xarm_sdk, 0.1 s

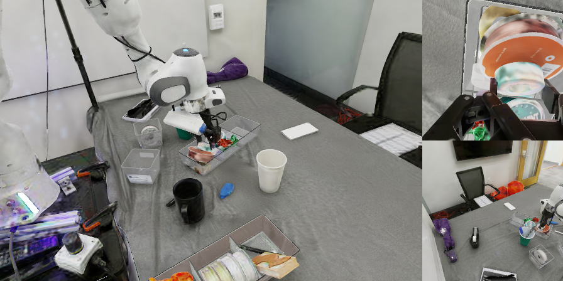R 544 -9 66, 13 7 -99, -46 89 0, 55. Camera 244 -727 617, 34 75 -57, 89 -45 -6
arm.set_servo_cartesian([543.8, -9.4, 66.1, 179.9, 8.3, -152.8])
arm.set_gripper_position(525)

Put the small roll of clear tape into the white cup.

arm.set_servo_cartesian([541.0, -8.6, 66.1, 179.7, 8.0, -152.6])
arm.set_gripper_position(143)
